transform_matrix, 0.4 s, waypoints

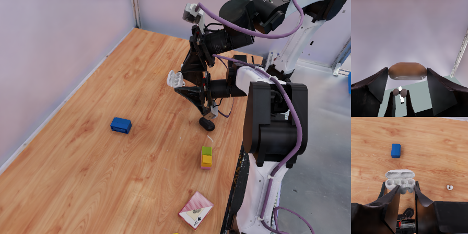R 294 -54 272, 87 19 -46, 21 -98 -1, 26. L 299 -36 211, 94 25 -24, -25 97 5, 68. Camera 128 441 700, 22 -57 -79, -93 -37 0
right matrix: 0.448 0.207 0.870 0.294 0.083 -0.978 0.191 -0.054 0.890 -0.013 -0.456 0.272; gripper: 0.026
left matrix: -0.245 -0.246 0.938 0.299 -0.017 0.968 0.250 -0.036 -0.969 0.045 -0.241 0.211; gripper: 0.068

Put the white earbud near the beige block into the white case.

right matrix: 0.444 0.202 0.873 0.314 0.084 -0.979 0.184 -0.049 0.892 -0.008 -0.451 0.254; gripper: 0.021
left matrix: -0.243 -0.246 0.938 0.299 -0.020 0.968 0.249 -0.036 -0.970 0.041 -0.241 0.212; gripper: 0.052
